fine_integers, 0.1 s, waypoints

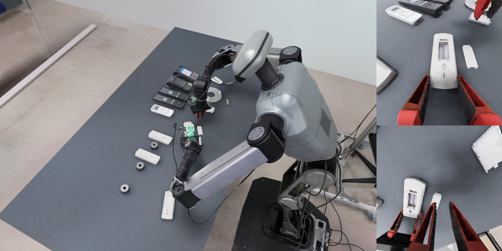R 360 -96 70, 0 1 -100, -68 -74 -1, 21. L 370 27 12, 37 -66 -65, -87 -49 0, 48. Camera 25 835 1167, 26 -59 -76, -91 -40 0
35981,-9627,6979,-29151,11366,113,2085,36980,2686,1208,21755,-12755,10093,4849

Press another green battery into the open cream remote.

39046,-19912,7272,-31080,4222,-26,2078,36979,2685,1209,21771,-12802,10070,502
